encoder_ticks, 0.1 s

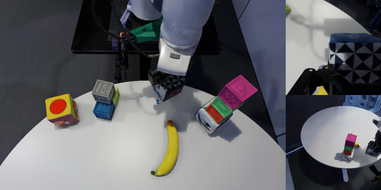R joints 2 6 6 -160 -3 164 -18, 369 55 114, -2 -1 -100, -51 86 0, 69. Camera 673 -19 615, -45 -1 -89, -2 100 0
2068,2113,2119,229,2008,3915,1841,69

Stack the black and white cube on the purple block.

2075,1935,2129,205,2084,3778,1774,29
